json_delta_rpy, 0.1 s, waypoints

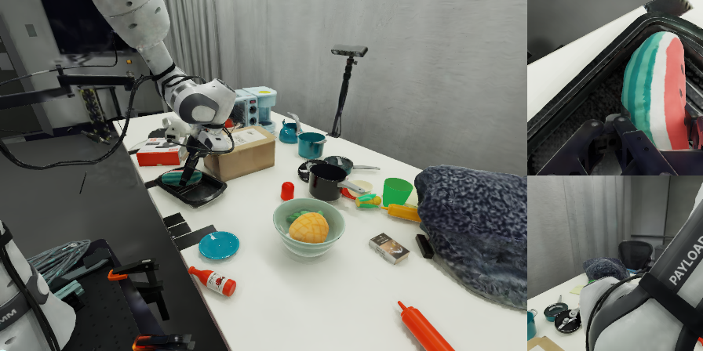R 387 348 33, -42 24 -88, 47 88 1, 47. Camera 212 -412 470, 47 72 -50, 84 -55 0

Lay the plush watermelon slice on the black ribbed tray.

{"arm": {"position": {"x": -1.5, "y": 0.7, "z": -6.0}, "rotation": {"roll": 0.2, "pitch": 1.4, "yaw": 1.3}, "grip": 0.82}}
